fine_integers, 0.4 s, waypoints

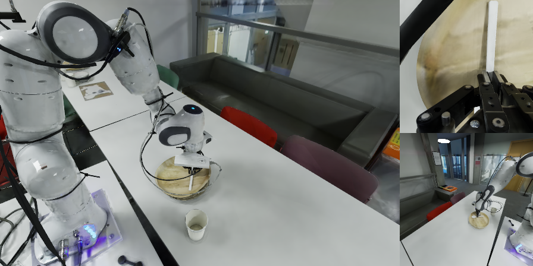R 443 -45 48, 0 0 -100, -74 67 0, 9. Camera 100 -527 747, 49 62 -62, 80 -61 2
44343,-4467,4769,12750,-28693,-24,897

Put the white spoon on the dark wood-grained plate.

44218,-4454,4796,12723,-28683,-32,276
